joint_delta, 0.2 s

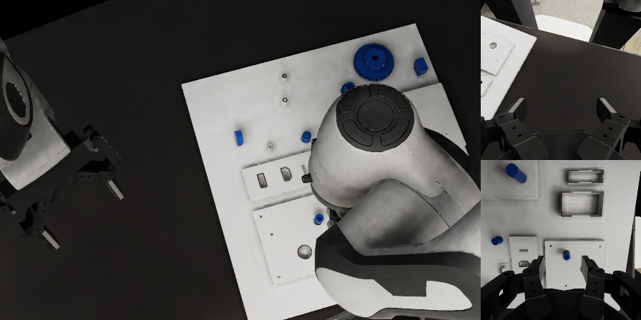R joints 31 -8 -20 -167 -9 160 73, 332 -174 91, 1 0 -100, -99 15 -1, 47. L joints -8 9 -3 -124 -12 106 115, 421 119 189, -46 -12 -88, -26 97 0, 85. Camera 168 33 1017, 28 -13 -95, -42 -91 0

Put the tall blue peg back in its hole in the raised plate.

R531555500505551540487500 L500500500500500500500501
